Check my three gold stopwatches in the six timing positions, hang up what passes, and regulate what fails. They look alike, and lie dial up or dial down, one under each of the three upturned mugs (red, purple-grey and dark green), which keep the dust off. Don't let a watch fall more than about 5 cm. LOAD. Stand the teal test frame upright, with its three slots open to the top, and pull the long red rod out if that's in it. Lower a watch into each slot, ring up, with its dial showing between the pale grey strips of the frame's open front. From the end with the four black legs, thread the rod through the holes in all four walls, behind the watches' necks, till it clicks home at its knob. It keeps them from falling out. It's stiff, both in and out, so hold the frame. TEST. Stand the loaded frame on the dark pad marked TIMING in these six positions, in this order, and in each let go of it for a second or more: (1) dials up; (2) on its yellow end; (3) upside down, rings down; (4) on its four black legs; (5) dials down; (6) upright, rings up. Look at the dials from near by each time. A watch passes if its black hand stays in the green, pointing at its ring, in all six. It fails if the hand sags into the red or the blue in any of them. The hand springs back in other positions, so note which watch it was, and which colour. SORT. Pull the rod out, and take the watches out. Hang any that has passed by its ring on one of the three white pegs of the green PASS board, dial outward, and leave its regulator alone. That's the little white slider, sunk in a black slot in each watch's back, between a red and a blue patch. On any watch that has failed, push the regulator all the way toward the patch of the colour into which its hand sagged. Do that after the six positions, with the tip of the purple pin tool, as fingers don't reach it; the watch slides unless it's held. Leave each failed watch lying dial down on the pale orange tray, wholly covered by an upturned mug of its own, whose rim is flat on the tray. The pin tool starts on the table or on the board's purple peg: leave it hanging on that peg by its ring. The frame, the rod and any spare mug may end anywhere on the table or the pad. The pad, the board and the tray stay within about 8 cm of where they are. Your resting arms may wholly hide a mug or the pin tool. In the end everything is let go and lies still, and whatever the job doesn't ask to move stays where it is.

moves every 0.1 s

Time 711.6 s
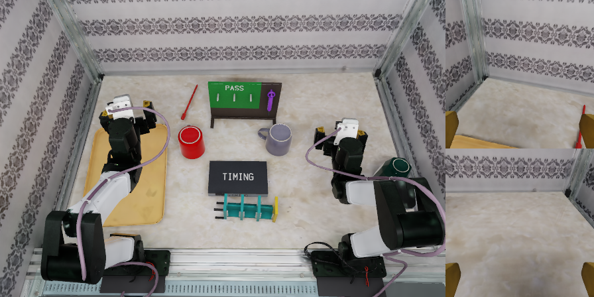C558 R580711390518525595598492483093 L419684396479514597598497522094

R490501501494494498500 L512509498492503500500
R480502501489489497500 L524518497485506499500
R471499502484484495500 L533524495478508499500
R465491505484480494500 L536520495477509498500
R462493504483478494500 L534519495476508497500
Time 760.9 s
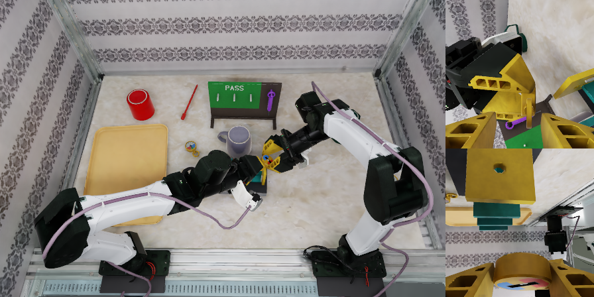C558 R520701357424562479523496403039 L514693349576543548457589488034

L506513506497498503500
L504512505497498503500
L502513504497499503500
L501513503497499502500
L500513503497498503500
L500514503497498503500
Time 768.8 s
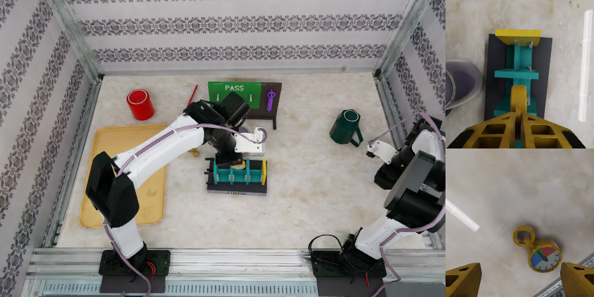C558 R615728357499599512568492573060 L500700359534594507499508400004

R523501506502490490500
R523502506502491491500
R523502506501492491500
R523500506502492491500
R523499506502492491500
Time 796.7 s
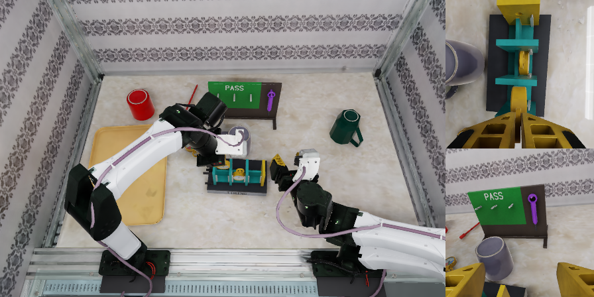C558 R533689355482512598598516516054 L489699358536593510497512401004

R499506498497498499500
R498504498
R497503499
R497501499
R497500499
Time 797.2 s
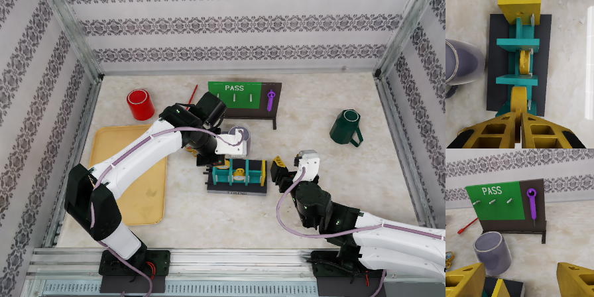C558 R534691355482515597598515516054 L489699358536593510497512401004

R497499500
R498498500
R498498500
R499498500
R499498500
R500498500
R500498500
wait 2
L499505501499499501497
L498510502498499502497
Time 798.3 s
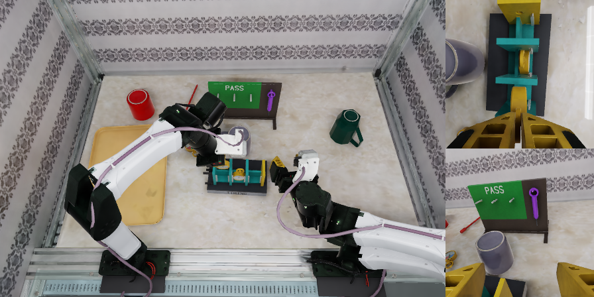C558 R533691355481515597597515517054 L489699358536593510497512401004

L499514503496500503497
L500517503496500504497
L501517503496501504497
L502510501498501502497
L502508501498501502497
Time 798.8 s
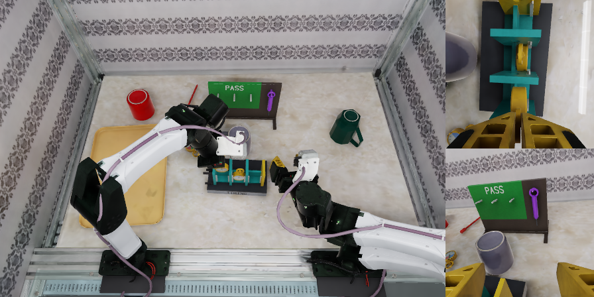C558 R533691355481515597597515517054 L488704359532594506497507400004

L502509501
L502511501498502502497
L502512501497502503497
L502511501498502503497
L501508501
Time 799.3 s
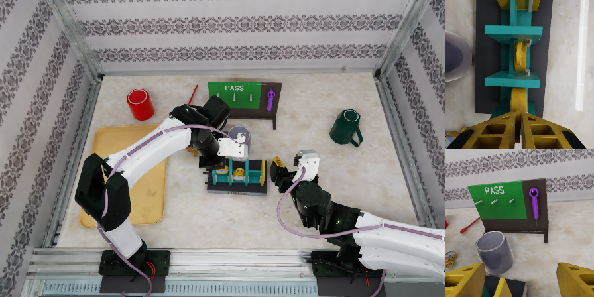C558 R533691355481515597597515517054 L488707359530595503497504400004

L501503501
L501502501
L501502500
L501502500
L501502500
L501502500
L501502501
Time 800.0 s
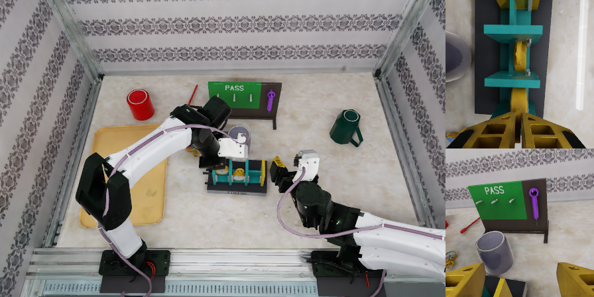C558 R533691355481515597597515517054 L488708359530595503496504400004

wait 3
L501498500
L501498500
L501500500
L500501500
L500504500499500500497
L501507501498501501497
L501510501497501502497
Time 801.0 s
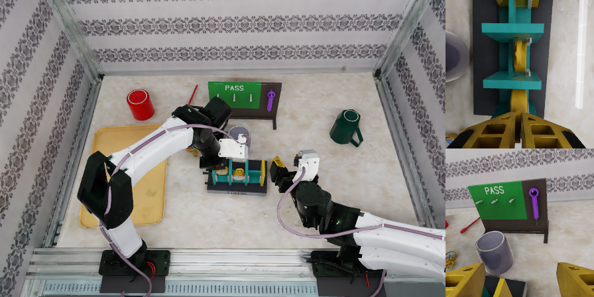C558 R533691355481515597597515517054 L488710359528596501495503400004

L502512500497501502497
L502511501497501502497
L502509501497501502497
L502509501497501502497
L503505501
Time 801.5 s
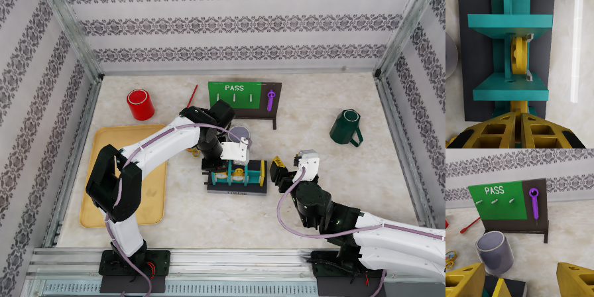C558 R533691355481515597597515517054 L488716360524597497494498400004

L503502501
L503502502499501500497
L503504502
L503506502497501501497
L504503502
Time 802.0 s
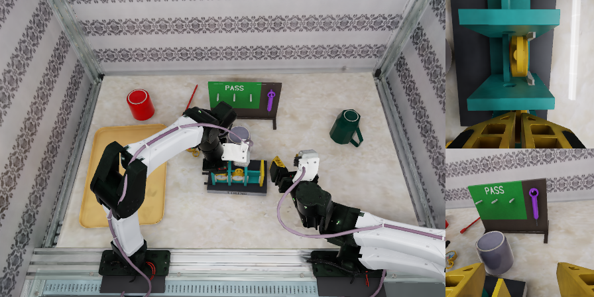C558 R533691355481515597597515517054 L489718360522597495494496400004

L504499502
L503499500
L503499500
L503499500
L503499500
L503499500
L502499500
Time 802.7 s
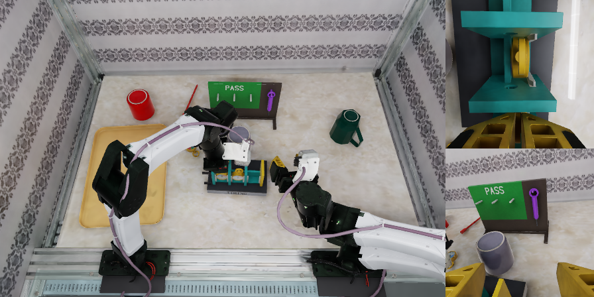C558 R533690355481515597597516517054 L489718360522597495493496400004

L502499500
L502499500
L502499499
L502499499
hold
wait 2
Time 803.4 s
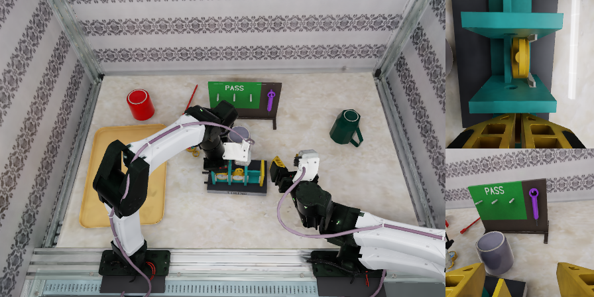C558 R533690355481515597597516517054 L489718361522597494493496400004

R502502508495498500479 L501499499500500499517
R504503516491497501479 L501499499500500499517
R504506522486494500490 L500499499500500499512
R500514521482490499500
R496522518479487498500 L498485501503499498500
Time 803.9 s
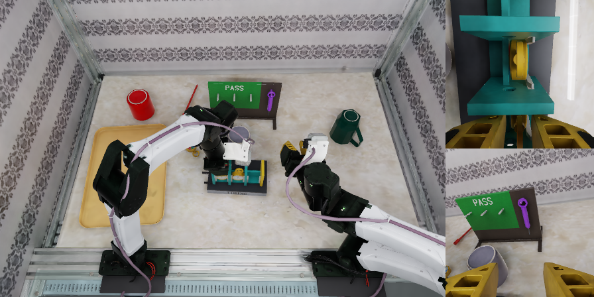C558 R539686364484520597597521512034 L490718360523597494493495400019

R493528515477485498500 L497470502506499495500
R490528508480486498500 L497467502507499494500
R490526506480486499500 L489461512508501495500
R491524508480487499500 L479462521507504498500
R494521510481488500500 L473467524505505500500
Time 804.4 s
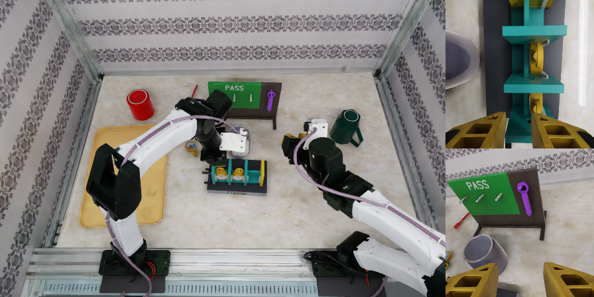C558 R540689372476537590596524516034 L488708366529596502492505400019

R496521511480488500500 L467485522503507503500
R495522511479487501500 L466504518500509505500
R496522512479487500500 L465518519498510506500
R494521504483488500500 L475517513498508505500
R491520495487489499500 L476515515499508505540
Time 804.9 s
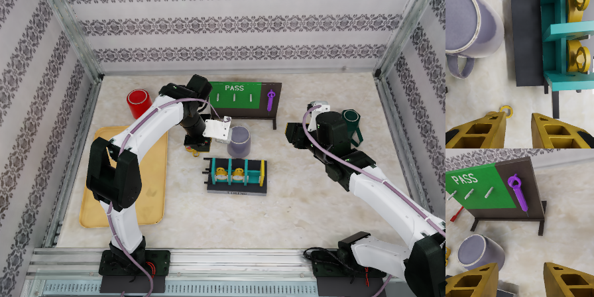C558 R542690381471549582594529516034 L478708376526596503485507401019

R490518490491491499500 L476513518501509504540
R492516491492492498500 L471516524501510504522
R494514493494494498500 L475514518500507504500
R494513494494494498500 L477517518500507504500
R496511495495496499500 L478520519501508504500
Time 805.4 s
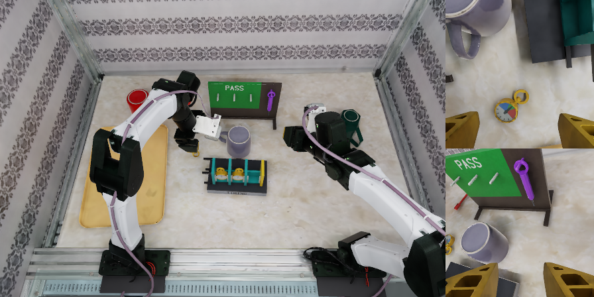C558 R540694379466554577593530520034 L469714385524597502475508403061

R498507497497497499500 L476523522502508504500
R499503498 L478520519502506503500
L483519515502505503500
L488518512502504503500
L489519511502503503500
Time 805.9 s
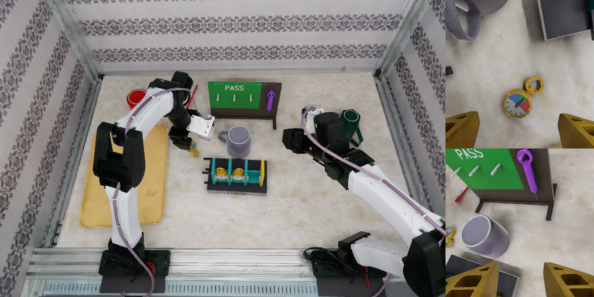C558 R540695378464556575593530522034 L464721391523597502468510406061

L487520509501502503500
L487519507500501503500
L488519503499501504500
L488519501498501504500
L488519500498500504500
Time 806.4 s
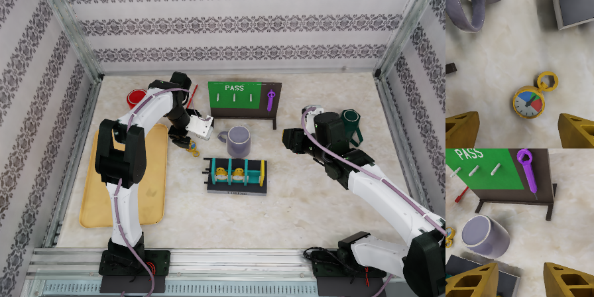C558 R540695378465556575593530522034 L463724394523597504466512407061

L487519499498500504500
L487519499498500504500
L488518497497500504500
L489516495497499504500
L489514494497499504500
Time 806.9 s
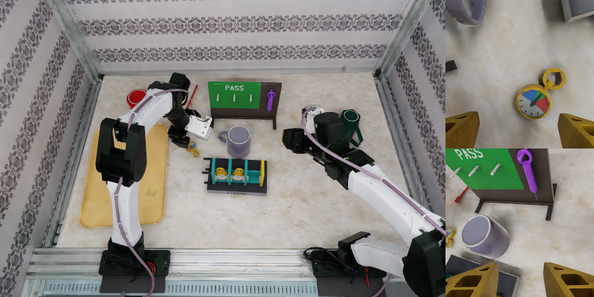C558 R540695378465556575593530522034 L462726396523597505465513407061

L489512494497499504500
L489511494497499504500
L489511494496498504500
L491510494497498504500
L493508496498499504500
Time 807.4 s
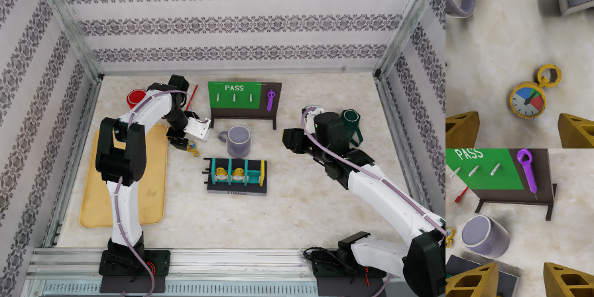C558 R540695378465556575593530522034 L461728395522598503465511407061

L496505497498499503500
L498502499
hold
hold
hold
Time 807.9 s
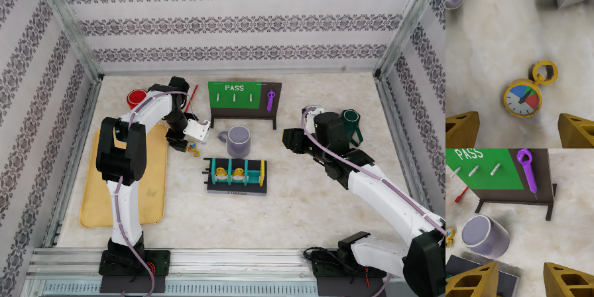C558 R540695378465556575593530522034 L460730394519598502465509407061

L501498500
L501498500
L501498500
L501498500
L501498500
L501498500
L501498500
L501498501
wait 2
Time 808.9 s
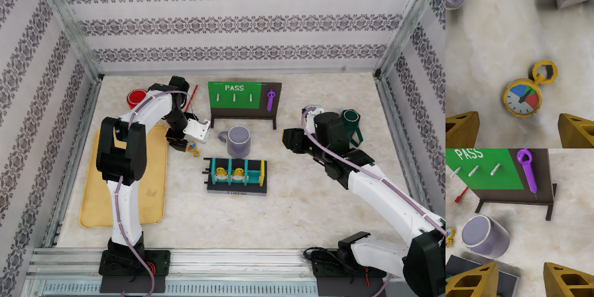C558 R540695378465556575593530522034 L460729394519598502465509407061

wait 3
L500506500499502500500
L500511500498504500500
L500517500497505501500
L500517500497505501500
L500514501498505500500
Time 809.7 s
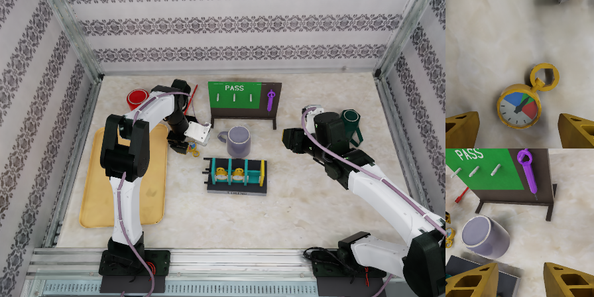C558 R540695378465556575593530522034 L460734394518598498465505407061

L500510501499505500500
L501508502500505500500
L501508502500504500500
L501508502499504500500
L500508502499504500500
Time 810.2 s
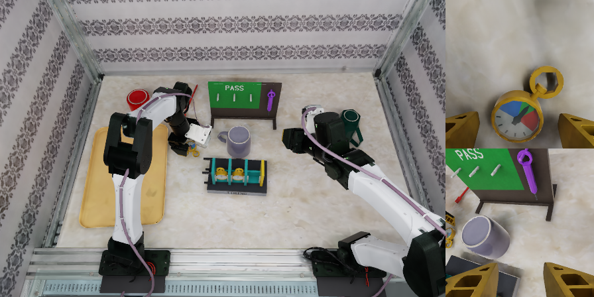C558 R540695378464556575593530522034 L460739394517598495464501407061

L500508501500504500500
L500505499500504500500
L500503499500504499500
L500502499500504499500
L500502499500504499500
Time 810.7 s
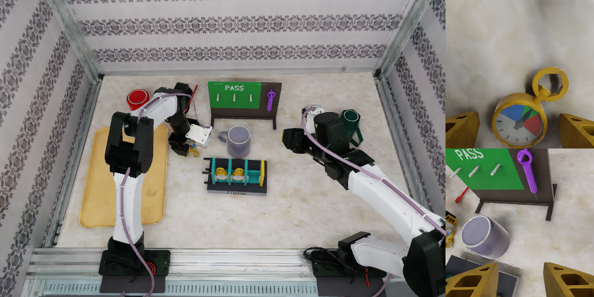C558 R540695378465556575593530522034 L460740395517598494463501407061

L500502499500503499500
L500502500501503499500
hold
hold
hold
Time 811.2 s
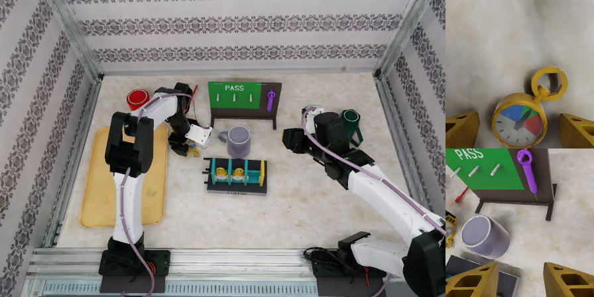C558 R540695378465556575593530522034 L460740395517598494460501408061

hold
hold
hold
hold
hold
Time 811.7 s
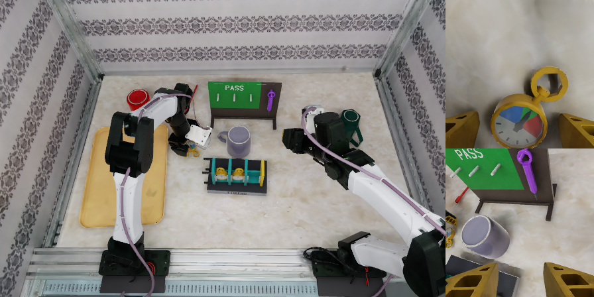C558 R540695378465556575593530522034 L460740395517598494460501408061

hold
hold
L501499499499500500467
L501499499499500500467
L500499499499500500483
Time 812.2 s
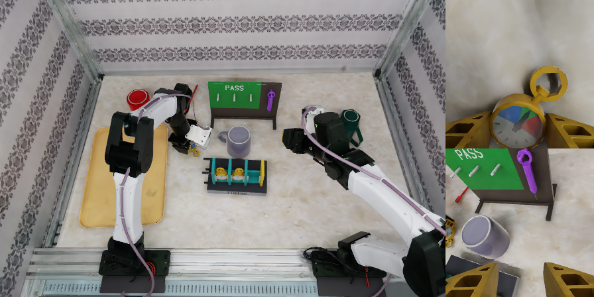C558 R540695378465556575593530522034 L460740395517598494460502408040

L500499499499500500489
L500499499499500500489
L500499499499500500489
hold
hold
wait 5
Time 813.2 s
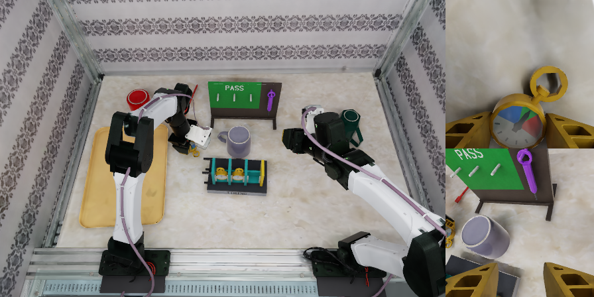C558 R540695378465556575593530522034 L460740394518598493460501408040

hold
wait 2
L502484501504498498490
L504470501507496495490
L504469501507496495490
L508460500507492489490
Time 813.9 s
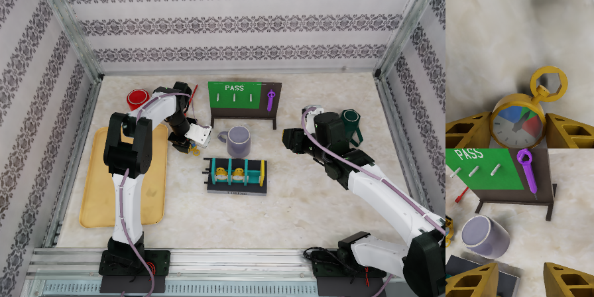C558 R540695378465556575593530522034 L460738394519598494460503408040

L512456499507488485490
R485499500500499506500 L514458498505486482490
R470498500500499512500 L516460499506485482490
R461497501500498515500 L517463502506487483490
R453498501500498518500 L517464503506487483490
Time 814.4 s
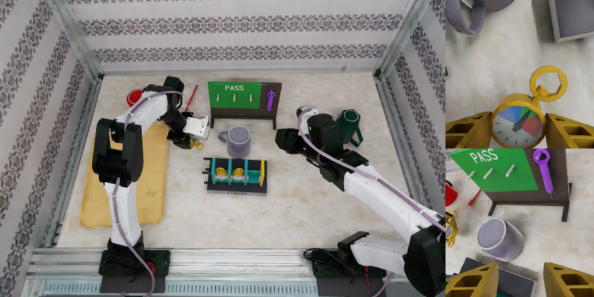C558 R532695377458552574589538523034 L464726393537593500475510404040

R452496503500499519500 L517463505507487482490
R455495503501499519500 L515464505507487483490
R455492504502500520500 L516462505508487482490
R455491505502500521500 L517461506508487482490
R455491505502500520500 L516462506508488482490
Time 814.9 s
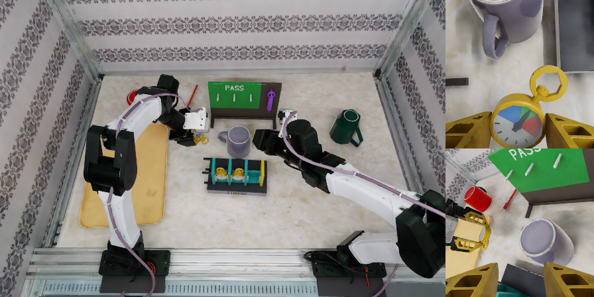C558 R515695377445542572578557527034 L468718392551586507491514401040

R455490505502500520500 L516460506508488482490
R456489504502501520500 L516461506508488482490
R459488504502501519500 L515462506508488483490
R469487504502501516500 L513466507509491486490
R475486508503502513500 L512468507509492487490
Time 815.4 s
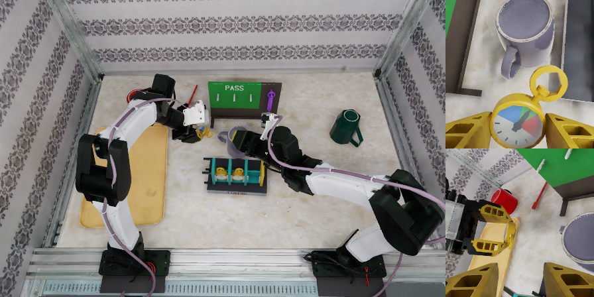C558 R501696377436531570565571527034 L472711392562577516505516401040

R478486511503502510500 L511470507508493488490
R477488511503502508500 L511471505508493489490
R478487510503501507500 L510471505509494490490
R480485509503501507500 L509472504509495491490
R482485509503501506500 L509473504509496491490
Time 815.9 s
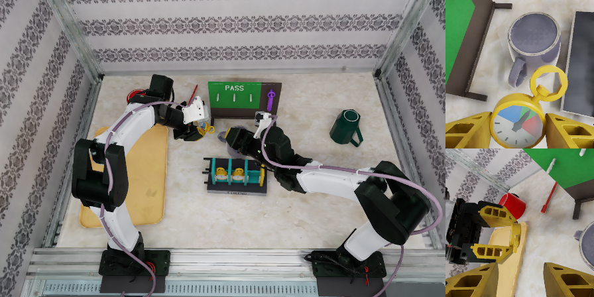C558 R495696380435527571561575527034 L473707392566573521514516402040

R482487508503501505500 L510474504509497491490
R482489507503500505500 L510475503508497492490
R483490507502500505500 L509474503509497492490
R485490506502501504500 L508475503509498493490
R488489505502501504500 L507477503509499494490
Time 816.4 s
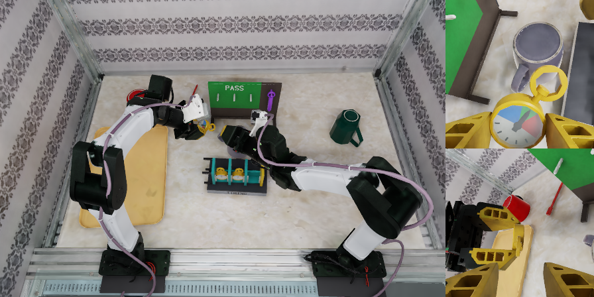C558 R492696381434525571558577527034 L474705393568570523518515403040

R489489503503500503500 L507478503509499494490
R491490504502500502500 L507479503509500495490
R491491503 L507480502509500495490
R491492503 L506479502509500495490
R493495502 L505481503508500496490
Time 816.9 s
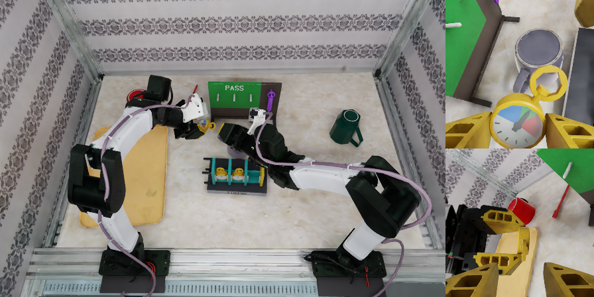C558 R491693382434523571557577528034 L474704392569568525519517403040

R496499501 L505486504506500497490
L504494504504500498490
L503499502
hold
hold
